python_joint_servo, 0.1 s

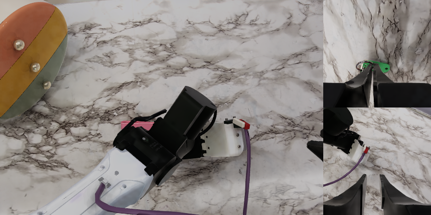R joints 0 50 54 -28 -33 -14, 275 -222 272, 76 54 -36, 57 -82 -1, 23. L joints -47 123 89 -23 -2 45, 380 -39 41, 42 -36 -83, -90 -7 -42, 5. Camera 142 0 754, 38 -2 -92, -10 -99 -2
right.servo_j([-0.005, 0.873, 0.936, -0.494, -0.577, -0.236])
right.gripper.move(0.023)
left.servo_j([-0.815, 2.145, 1.556, -0.403, -0.038, 0.792])
left.gripper.move(0.005)

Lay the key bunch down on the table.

right.gripper.move(0.024)
left.servo_j([-0.811, 2.200, 1.616, -0.446, -0.036, 0.795])
left.gripper.move(0.000)
